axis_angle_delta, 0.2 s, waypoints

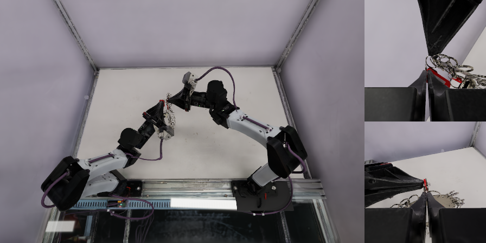R 302 64 283, 23 97 -1, 97 -23 -2, 2. L 289 102 269, 72 -63 30, -12 -53 -84, 2. Camera -178 8 951, 49 1 -87, 0 -100 -1

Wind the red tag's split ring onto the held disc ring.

right position: 0.4 -0.4 0.4; rotation: -0.88 -0.21 -0.43 1.0; gripper: 0.0
left position: -0.7 -0.7 0.7; rotation: 0.00 -0.70 -0.71 4.3; gripper: 0.0
